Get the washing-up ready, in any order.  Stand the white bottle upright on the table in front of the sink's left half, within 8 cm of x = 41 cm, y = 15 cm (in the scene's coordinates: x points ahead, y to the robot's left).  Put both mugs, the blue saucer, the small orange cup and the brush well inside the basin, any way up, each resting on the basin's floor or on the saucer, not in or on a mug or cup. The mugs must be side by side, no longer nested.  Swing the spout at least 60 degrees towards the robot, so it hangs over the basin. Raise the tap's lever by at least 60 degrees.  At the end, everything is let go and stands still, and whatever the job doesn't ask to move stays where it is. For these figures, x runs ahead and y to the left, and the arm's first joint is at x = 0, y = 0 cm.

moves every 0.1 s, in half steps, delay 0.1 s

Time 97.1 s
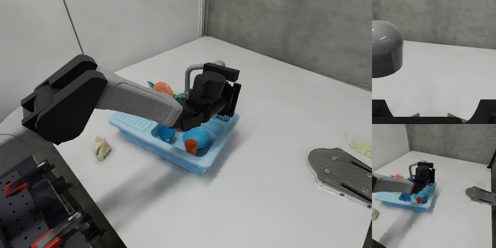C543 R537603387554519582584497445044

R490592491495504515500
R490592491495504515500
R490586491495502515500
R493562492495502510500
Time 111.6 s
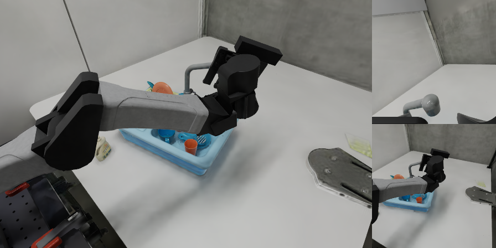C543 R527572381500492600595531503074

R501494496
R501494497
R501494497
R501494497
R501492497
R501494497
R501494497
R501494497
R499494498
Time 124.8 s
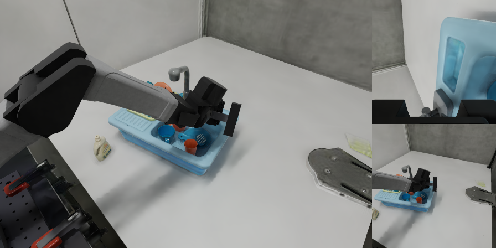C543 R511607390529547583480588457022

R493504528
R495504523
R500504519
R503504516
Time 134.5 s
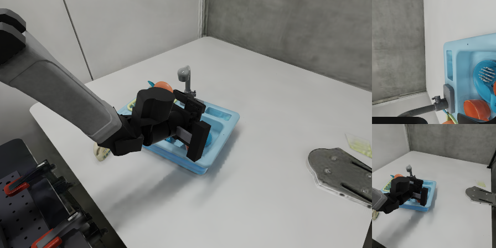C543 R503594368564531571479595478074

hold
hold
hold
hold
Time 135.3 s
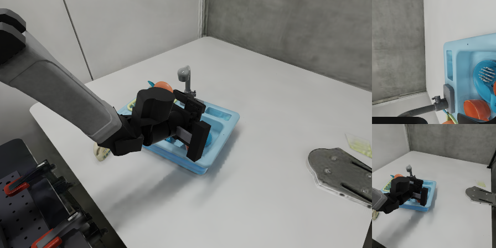C543 R503594368564531571479595478074

hold
hold
hold
hold
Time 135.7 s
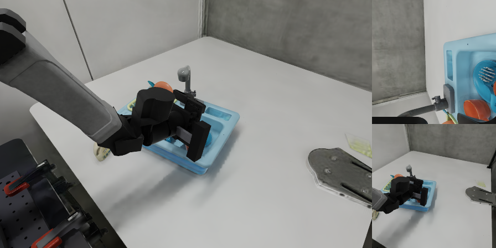C543 R503594368564531571479595478074

done
